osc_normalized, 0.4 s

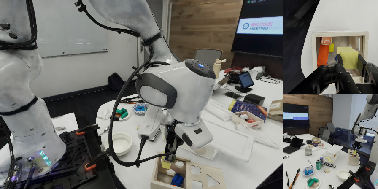R 382 -265 218, 0 21 -98, 75 65 14, 29. Camera 124 -517 628, 47 77 -43, 85 -52 -1

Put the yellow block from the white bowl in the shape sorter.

[0.001, 0.000, -0.002, 0.000, 0.000, 0.000, 1.00]
